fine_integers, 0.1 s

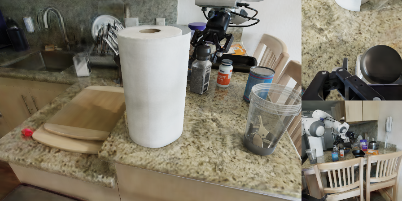R 674 52 132, -11 57 -81, 99 16 -1, 76. Camera 258 589 369, 69 -50 -53, -60 -80 -3
67392,5155,13235,-16917,-19891,-5282,7625

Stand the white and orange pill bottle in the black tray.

67717,5023,13813,-16898,-19886,-5426,7554
